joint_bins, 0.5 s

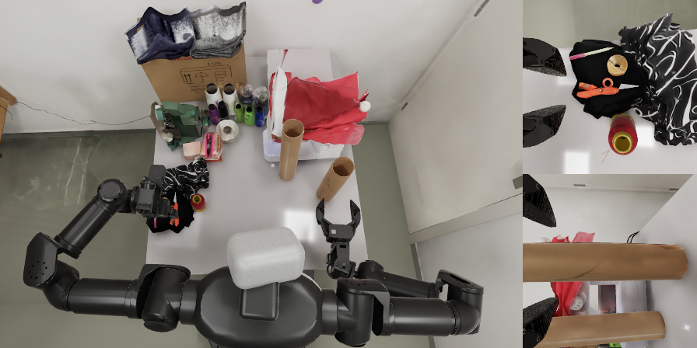R joints -25 -86 87 -144 140 26 71, 366 -253 224, 98 0 -20, 0 100 0, 92. L joints 23 85 17 -118 158 61 76, 272 365 148, 0 1 -100, 0 -100 -1, 40. Camera 42 -3 1337, 33 2 -94, 7 -100 0

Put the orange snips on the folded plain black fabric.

done
